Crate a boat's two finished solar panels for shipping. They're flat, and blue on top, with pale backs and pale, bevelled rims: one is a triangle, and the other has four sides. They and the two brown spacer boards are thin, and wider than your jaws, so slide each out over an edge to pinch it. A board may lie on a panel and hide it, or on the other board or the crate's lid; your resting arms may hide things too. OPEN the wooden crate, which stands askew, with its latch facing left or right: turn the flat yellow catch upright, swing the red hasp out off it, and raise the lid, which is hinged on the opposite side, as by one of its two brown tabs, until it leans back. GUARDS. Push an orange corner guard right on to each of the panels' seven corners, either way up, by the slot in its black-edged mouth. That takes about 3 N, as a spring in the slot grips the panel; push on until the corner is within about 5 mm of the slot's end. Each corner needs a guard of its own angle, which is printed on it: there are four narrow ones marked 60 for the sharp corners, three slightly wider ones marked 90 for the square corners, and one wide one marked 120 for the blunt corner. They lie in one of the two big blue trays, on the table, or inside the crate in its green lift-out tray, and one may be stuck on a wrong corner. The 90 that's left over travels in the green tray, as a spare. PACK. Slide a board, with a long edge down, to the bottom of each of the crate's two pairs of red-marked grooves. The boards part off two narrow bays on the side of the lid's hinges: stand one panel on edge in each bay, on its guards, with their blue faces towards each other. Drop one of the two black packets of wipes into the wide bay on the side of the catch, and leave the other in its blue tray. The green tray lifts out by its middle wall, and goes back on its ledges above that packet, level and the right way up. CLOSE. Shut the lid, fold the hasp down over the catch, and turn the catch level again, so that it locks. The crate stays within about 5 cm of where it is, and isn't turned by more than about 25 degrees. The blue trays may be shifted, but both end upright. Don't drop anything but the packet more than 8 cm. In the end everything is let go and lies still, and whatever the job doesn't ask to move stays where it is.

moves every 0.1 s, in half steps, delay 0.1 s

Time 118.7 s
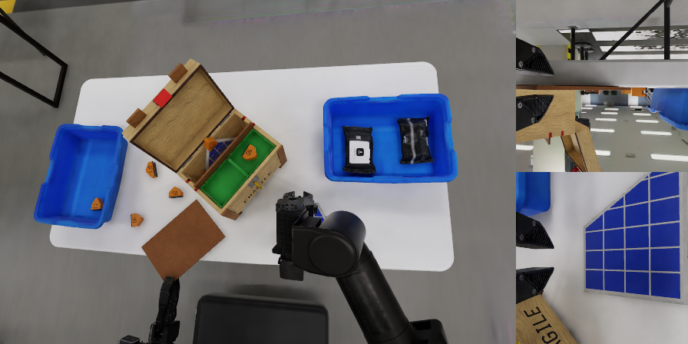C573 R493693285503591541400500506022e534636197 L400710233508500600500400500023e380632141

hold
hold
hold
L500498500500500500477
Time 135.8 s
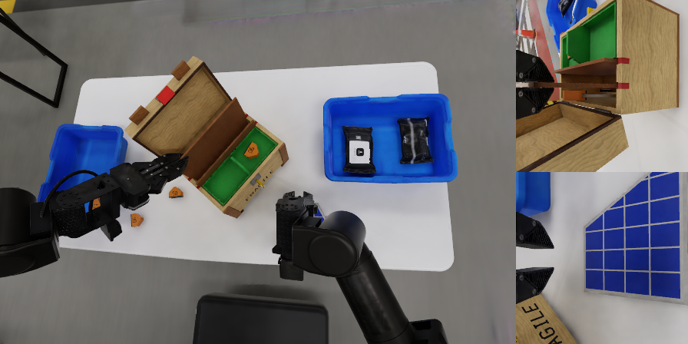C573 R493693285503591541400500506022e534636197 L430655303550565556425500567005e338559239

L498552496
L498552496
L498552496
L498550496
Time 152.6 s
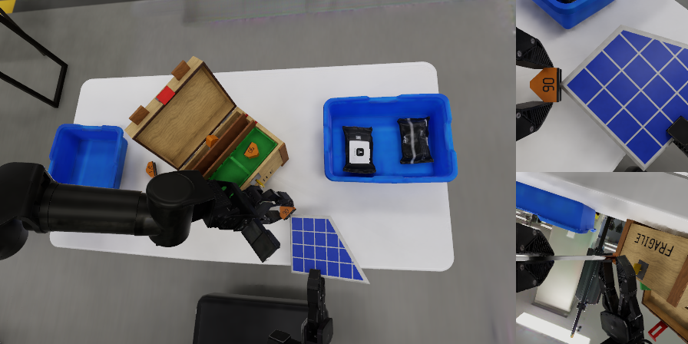C573 R501688240501480598465408482005e521631138 L485689276545589506433538437038e384589259

L509498491
L507498493
L504500496
hold
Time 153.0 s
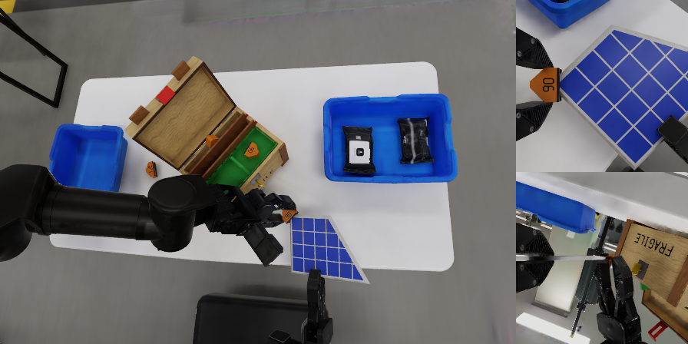C573 R501688240501480598465408482005e521631138 L486688274545589506433538437038e385590259

hold
L506498497502500500490
L511498491504498500490
L517498484
L516498480
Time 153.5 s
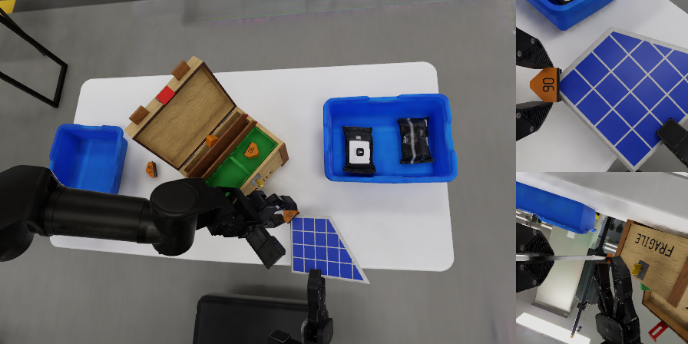C573 R502688240501480598465408482005e521631138 L487688274545589508434539436038e385590259

L512498483
L511498485e502518496
L509498487e500516496
L509498487
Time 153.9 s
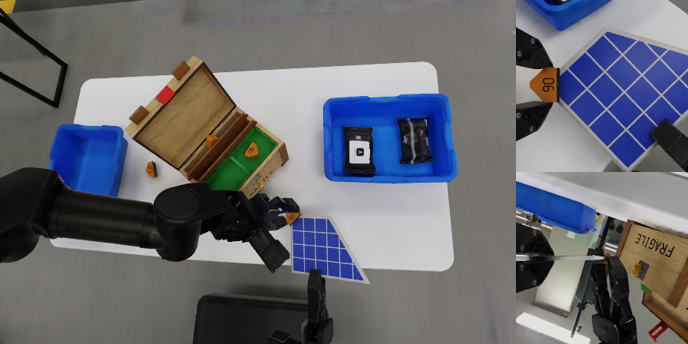C573 R502688240501480598465408482005e521631138 L488688273544589509434539436038e386592258

L509498487
L509498487
L509498487
L507498487
L507498487
L507498487
L507498487
L507498489
L507498489
L507498489
L507500489
L505500491
L505500491
L505500491
L503500494
L503498494
L503498494
L504498496
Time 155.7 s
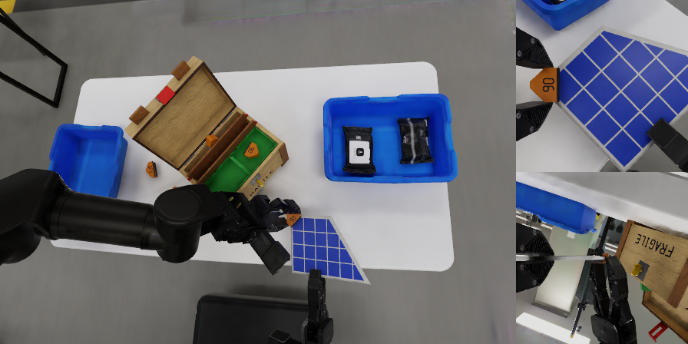C573 R502688240501480598464408482005e521631138 L489688272545589508434539436039e386593258

L504500496
L504500496
L504498496
L504498496
L504500496
L504500496
L504498496
L504498496500502500514
L504500496500502500508
L504498498500502500506
L495502509
L495502509
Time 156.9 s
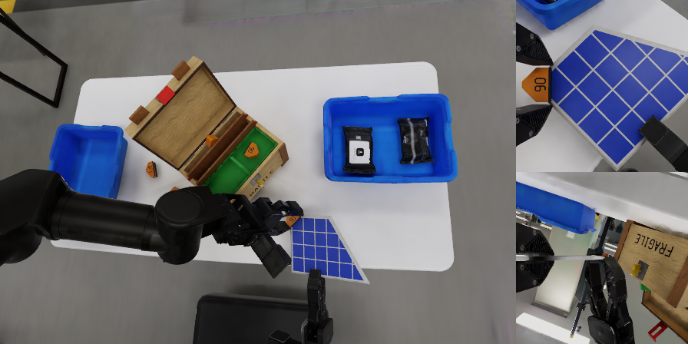C573 R502688240501480598465408482005e521631138 L490688270546589507433539437046e386592258

L495502509
L479486516
L462470524
L438452524502506504500
L425440513503514506500
L402442509509530509500
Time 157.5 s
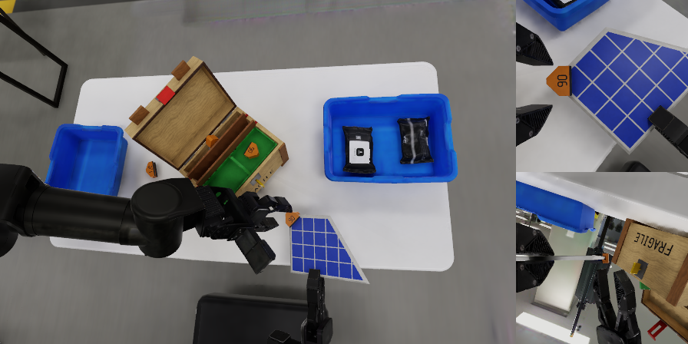C573 R501688240501480598465408482005e521631138 L481681272544589505430538440046e378586258

L388450502511542513500
L377460499512544517500
L379462497514546519500
L379478497512544523500
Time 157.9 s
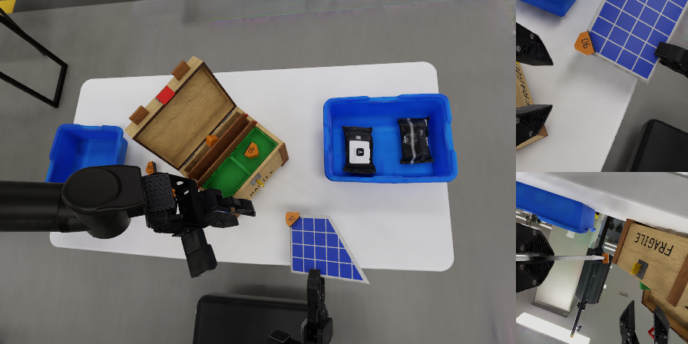C573 R501688240501480598465408482005e521631138 L459671270536593498411533468046e363572256

L377492497510542525500
L381522513509530527500
L387544533509518527500
L396558546506508522500
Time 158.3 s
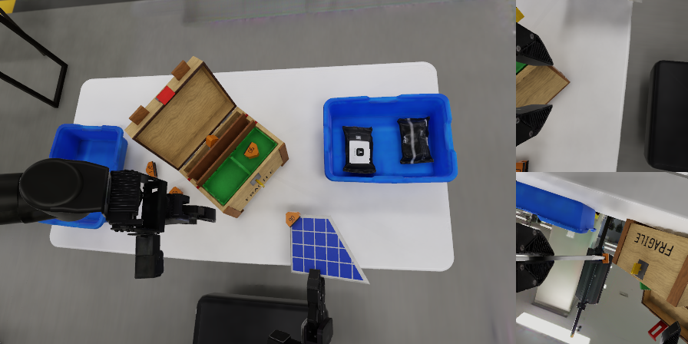C573 R501688240501480598465408482005e521631138 L435672270517598497402517496046e356564253

L403562557504502518500
L406564567503496516500
L410562569503496512500
L416554566501496510500
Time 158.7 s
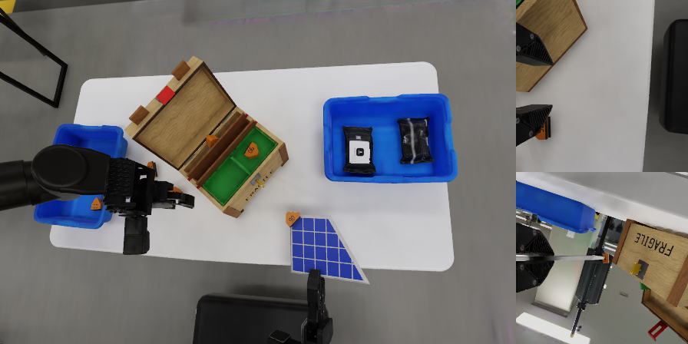C573 R501688240501480598465408482005e521631138 L415684281506600499400506499046e356567253

L420548564501496510500
L439536552503496506500
L449528539503496506500
L474516521
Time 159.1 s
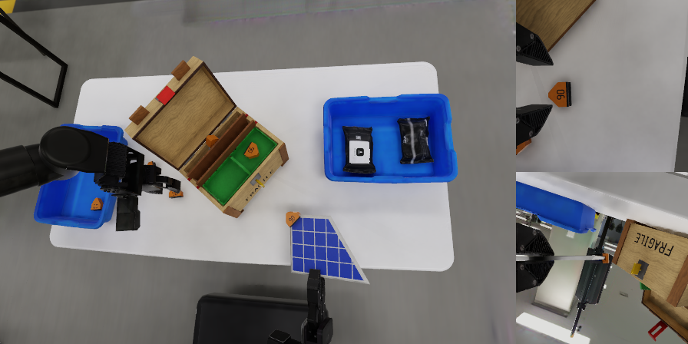C573 R501688240501480598465408482005e521631138 L402693293501600500400501497046e358572254

L491506507
hold
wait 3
L498522500500496500506
L500542500500494500506
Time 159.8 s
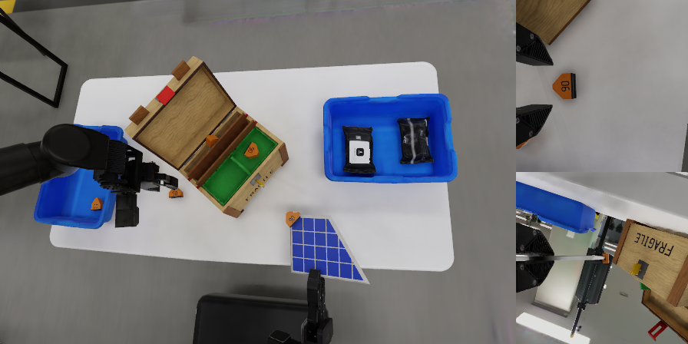C573 R501688240501480598465408482005e521631138 L400695294500600500400500496046e360573255

L500560496500494500505
L500564498500494500500
L496558496
L498548498
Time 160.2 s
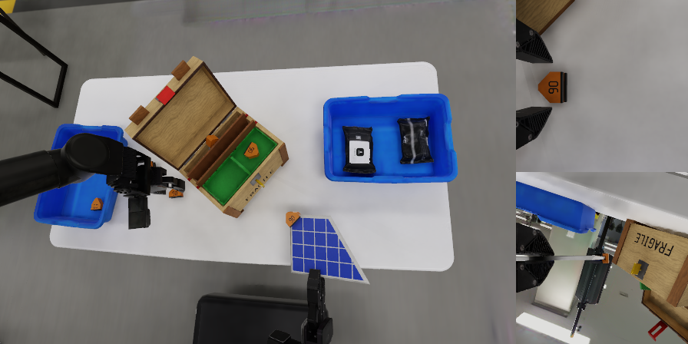C573 R501688240501480598465408482005e521631138 L400706294500600500400500492051e362580255

L498526500
L498508500
L498500504
hold
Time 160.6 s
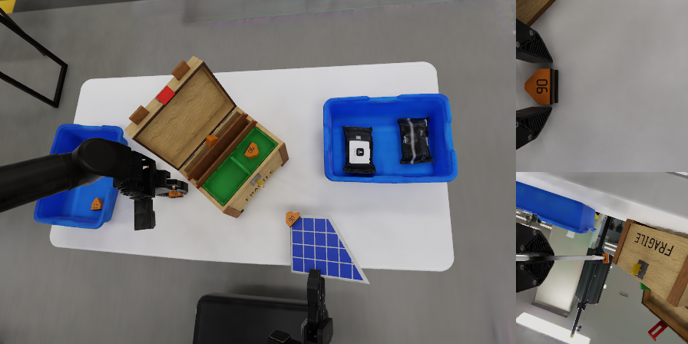C573 R501688240501480598465408482005e521631138 L400711294500600500400500492051e364584256

hold
hold
hold
R498492518503506492496 L500500500500500500460
R495482535505512486496 L500500500500500500460
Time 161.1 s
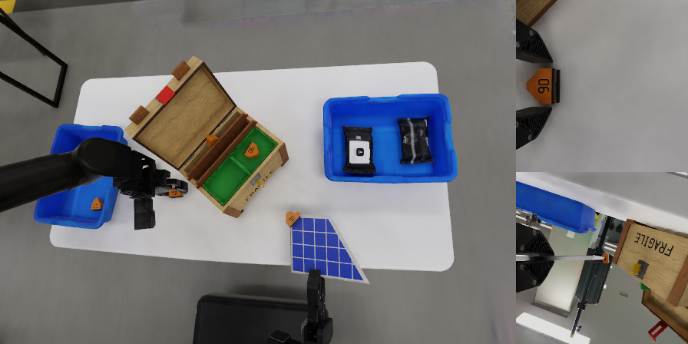C573 R502688240502480598463409482005e520631138 L399711294500600500400500491047e364584256

R489472559506516479496 L500500500500500500460
R489468571508520473496 L500500500500500500463
R487464576508520473496 L500474498500498500463
R487466574508520473496e470536567 L502448498500498500463
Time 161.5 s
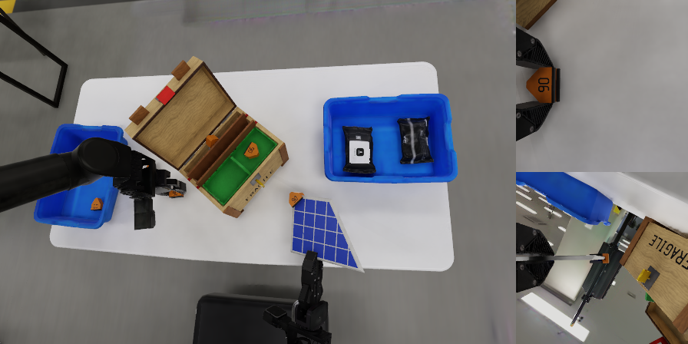C573 R500682252510475596446418484005e513637144 L399710294499600500400499492038e364583255

R489472559506516479496e480530562 L525448472495484492490
R485478550504510484496 L551462441491470487490
R492490523503504492496 L566480411484460483490
R499498508 L577486402482452482490
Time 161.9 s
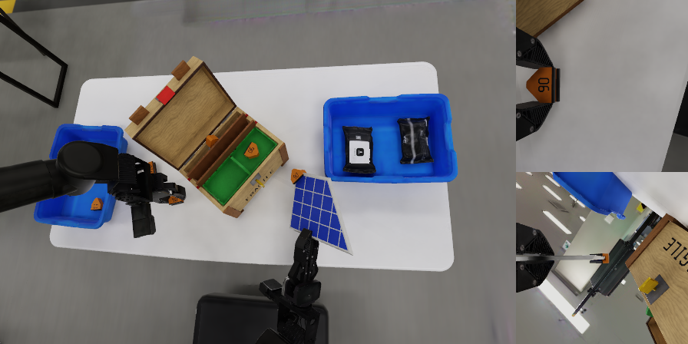C573 R498677263516469594433427487005e508642155 L405702286505600496403504477038e357579253

L581490402480450482490
L580492406480452482490
L581490420480452482490
L581490426480452482490
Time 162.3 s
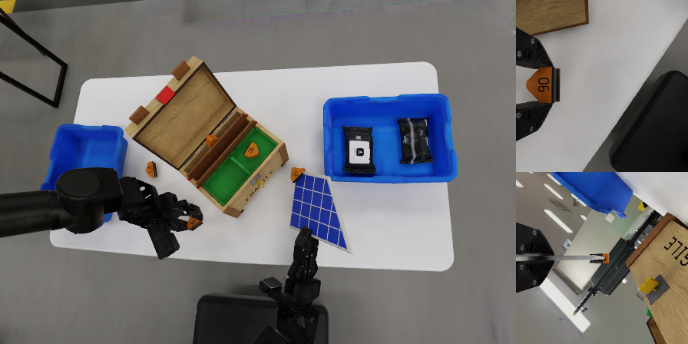C573 R498676264516469594433427487005e507642155 L421700268520597489419510442038e351582249

L581490438482452482490
L579492442480452482490
L580492452480450482490
L581490460480450482490
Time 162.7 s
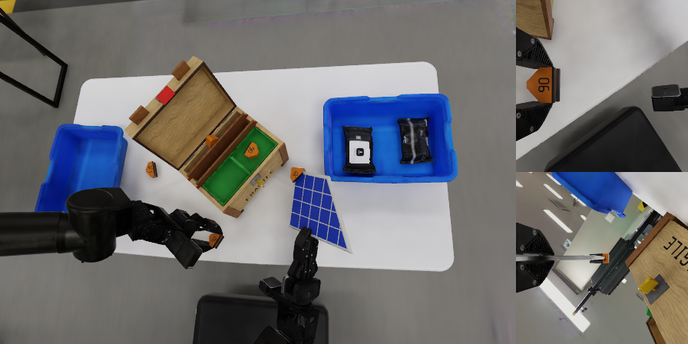C573 R498676264516469594433427487005e507642156 L438699257537592487447510416038e349589247

L582490470480452484490
L582492478480452484490
L585490486480452482490
Re509502507 L582492494480452482490
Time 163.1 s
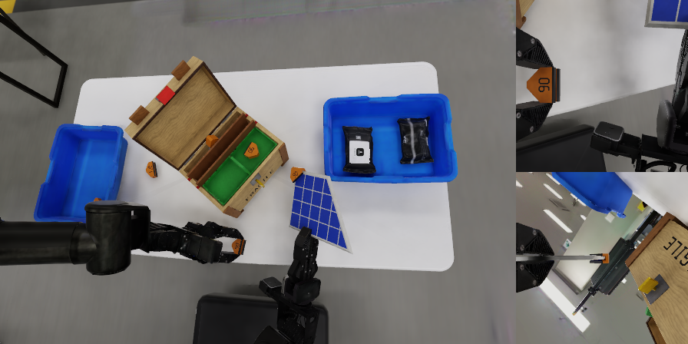C573 R498676264516469594433427487005e508642156 L455697253552585493481503402038e352599245

Re509502507 L581492506480452482490
L582492512480452482490
L578492523480452484490e533544491
L577492527480454484490e537540492
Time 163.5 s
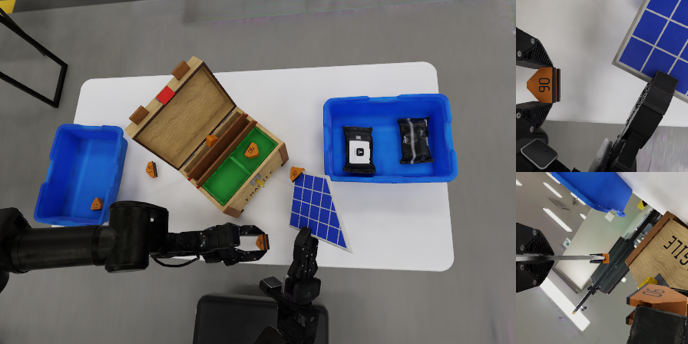C573 R498676264516468594433427486005e508643156 L471696256563577504517491402038e357610242

L561494526487464487490
L546496520489474489490
L525498510491486495490
L506498501496496498490
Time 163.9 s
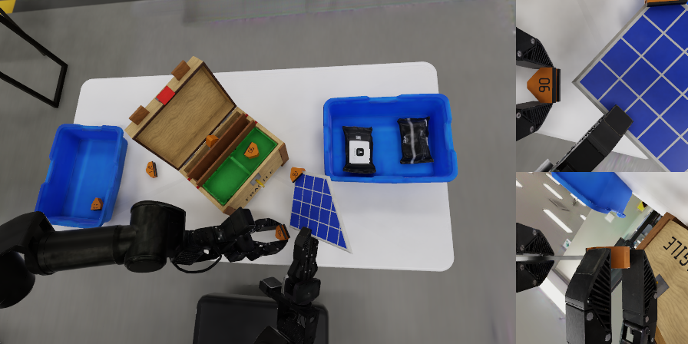C573 R498677264516469594433427487005e508643156 L483695261568572513538481410038e363616240

hold
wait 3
L504496504498500502490
L507494511498500504490
L512488517
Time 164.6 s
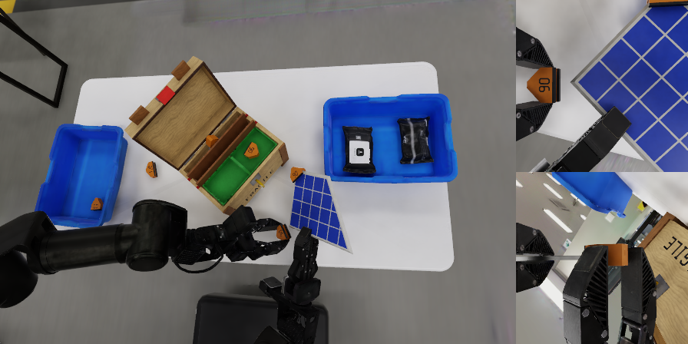C573 R498676264516469594433427487005e508643156 L483695261567573512539479410038e364616241

L511486515
L511486509
L509486509
L509486509
